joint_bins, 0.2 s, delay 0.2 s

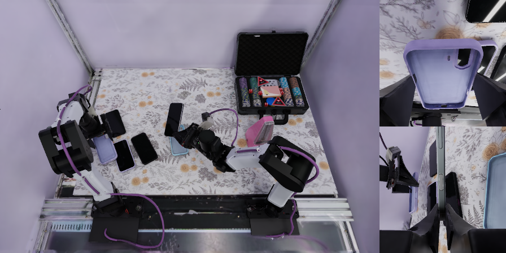R joints 54 96 38 45 12 60, 270 72 135, 72 66 -23, 23 -53 -82, 8. L joints 22 101 71 -58 4 -5, 270 402 66, 6 -6 -100, 46 -89 8, 75. Camera -171 6 965, 50 1 -87, 1 -100 -1

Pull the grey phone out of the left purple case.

128 128 128 128 128 128 0 130 133 119 142 129 129 99
